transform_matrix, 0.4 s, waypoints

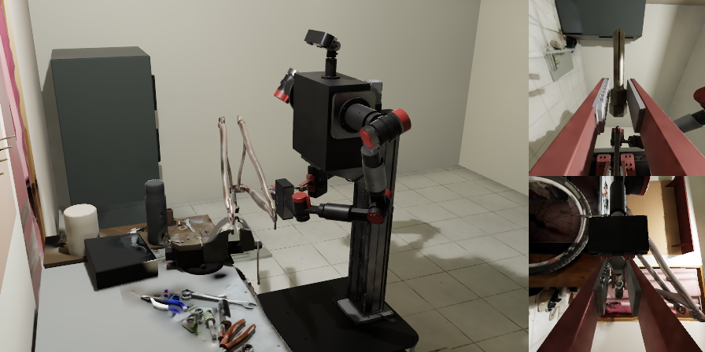R 15 -176 97, 86 51 -2, 3 -1 100, 15. L 135 -197 98, 0 -100 0, 0 0 100, 17. Camera 864 1674 889, -32 -88 -34, -94 34 0
right matrix: -0.512 0.029 0.859 0.015 0.859 -0.014 0.512 -0.176 0.027 0.999 -0.018 0.097; gripper: 0.015
left matrix: 1.000 -0.002 0.000 0.135 0.000 0.001 -1.000 -0.197 0.002 1.000 0.001 0.098; gripper: 0.017

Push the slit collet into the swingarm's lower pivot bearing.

right matrix: -0.513 0.057 0.856 0.100 0.857 -0.015 0.515 -0.204 0.042 0.998 -0.041 0.099; gripper: 0.000
left matrix: 1.000 -0.004 0.005 0.136 0.005 0.000 -1.000 -0.196 0.004 1.000 0.000 0.098; gripper: 0.000
